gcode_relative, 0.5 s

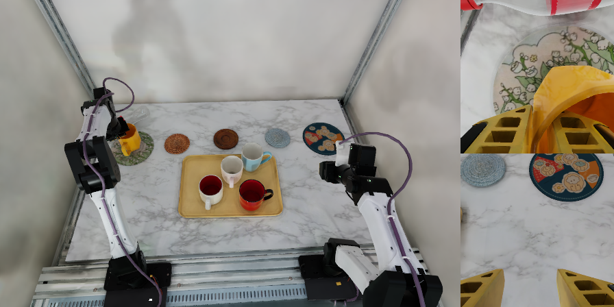R 276 -331 161, 69 -2 -72, -3 -100 0, 39. L 506 444 81, 29 16 -94, 47 -88 -1, 9. Camera -166 36 897, 57 -4 -82, -5 -100 1

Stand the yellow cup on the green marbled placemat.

T1 G91 G1 X0.0 Y0.0 Z0.0 A0.0 B0.0 C0.0 S38.3
T2 G91 G1 X-4.1 Y-1.8 Z-7.2 A-0.3 B1.3 C0.1 S36.4
